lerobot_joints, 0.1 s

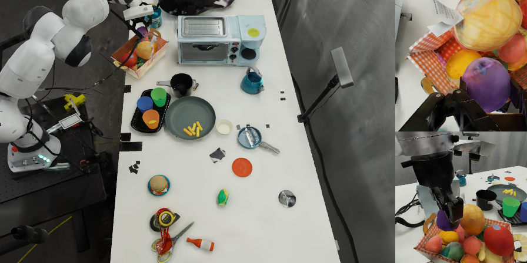R joints 10 53 43 -72 -42 108 -28, 589 430 173, 2 -11 -99, -100 8 -3, 53. Camera 447 -711 1207, 17 42 -89, 93 -36 1
{"j1.pos": 10.0, "j2.pos": 52.8, "j3.pos": 42.7, "j4.pos": -72.3, "j5.pos": -41.5, "j6.pos": 107.9, "j7.pos": -28.2, "grip.pos": 61}

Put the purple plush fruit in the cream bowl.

{"j1.pos": 8.2, "j2.pos": 48.5, "j3.pos": 44.4, "j4.pos": -72.9, "j5.pos": -37.9, "j6.pos": 104.5, "j7.pos": -28.8, "grip.pos": 15}
